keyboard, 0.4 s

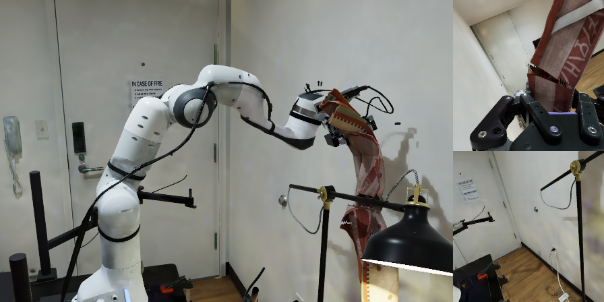R 336 263 1103, -3 -2 -100, -91 42 2, 56. Camera 850, 0 26 96, 100 0 0

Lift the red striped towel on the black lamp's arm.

> d1 x41
